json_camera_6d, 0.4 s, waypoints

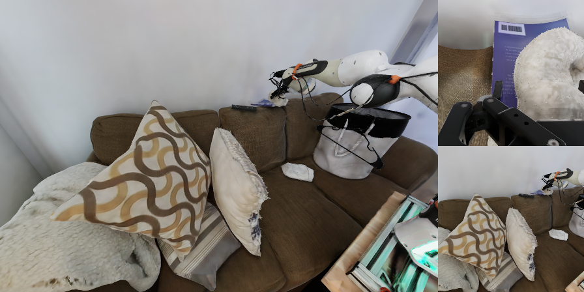R 408 -358 1147, -32 22 92, 86 -35 38, 83. Camera 791, 6 -82 -56
{"arm": {"position": [0.408, -0.358, 1.147], "rotation": [-0.405, -0.911, 0.076, 0.856, -0.349, 0.382], "gripper": 0.083}}

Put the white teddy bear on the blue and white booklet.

{"arm": {"position": [0.412, -0.372, 1.123], "rotation": [-0.406, -0.911, 0.070, 0.855, -0.351, 0.380], "gripper": 0.089}}
